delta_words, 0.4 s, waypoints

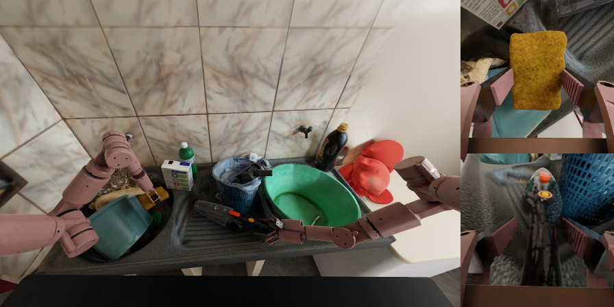R 132 718 342, -79 52 33, 39 1 92, 64. L -328 579 408, -1 99 12, 71 9 -69, 61. Base. Camera 804, 0 63 77, 100 0 0

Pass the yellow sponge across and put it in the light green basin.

R right 5 up 90 near 8 tipnear 1 open 2 L right 35 up 13 away 1 tipaway 3 cw 6 tipright 6 close 6 B500500500
